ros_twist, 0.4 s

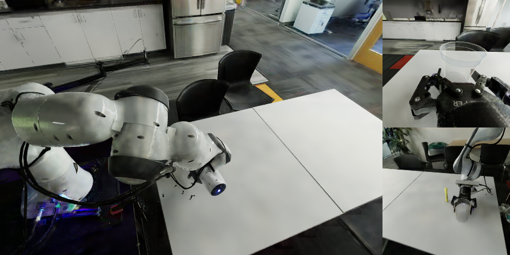R 514 141 39, -1 94 -34, 100 1 -1, 88. Camera 295 -441 849, 25 64 -72, 94 -35 1

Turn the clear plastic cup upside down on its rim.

twist: {linear: {x: 0.000, y: 0.002, z: -0.002}, angular: {x: -0.01, y: 0.00, z: 0.00}}
gripper: {position: 0.088}
